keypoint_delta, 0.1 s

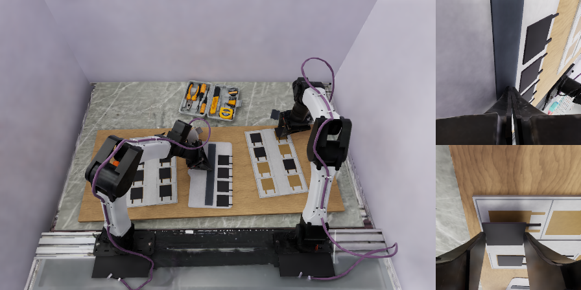R 291 915 609, 1 100 1, 14 1 -99, 43. L -13 932 444, 71 70 9, 69 -72 5, 0. Camera 964, 2 86 50, 100 -2 0

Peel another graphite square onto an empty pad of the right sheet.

R497502499498501486496499506 L499504499493508499492507498
